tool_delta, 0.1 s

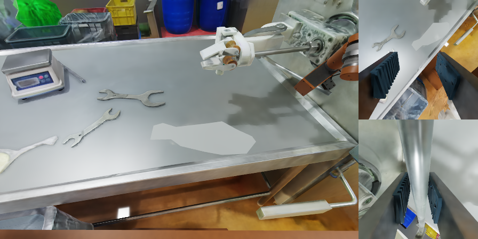R 492 376 538, 32 77 55, -75 56 -34, 20. L -166 5 325, 28 90 32, 75 0 -66, 46. Base. Camera 567, 0 73 68, 100 0 0

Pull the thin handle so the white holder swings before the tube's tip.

R501490506500498497499 L500500500500500500501 B500500500
